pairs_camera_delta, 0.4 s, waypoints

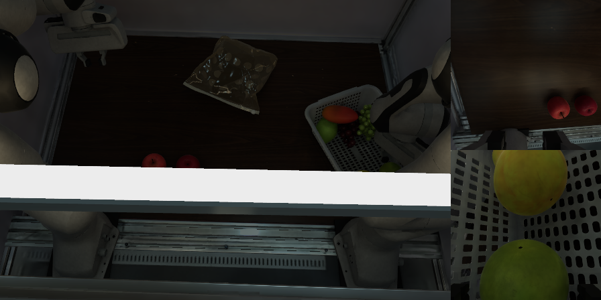R 508 51 1207, -7 85 53, -31 -52 80, 78. L -357 -241 1096, 9 81 58, 100 -5 -8, 27. Camera 1150, 2 -45 -89

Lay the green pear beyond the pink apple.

R: position x=-4 y=+6 z=+3 rotation rx=+0.4 ry=-0.2 rz=+1.6 | L: position x=-1 y=-1 z=+0 rotation rx=+0.2 ry=+0.1 rz=-0.1 grip=+1
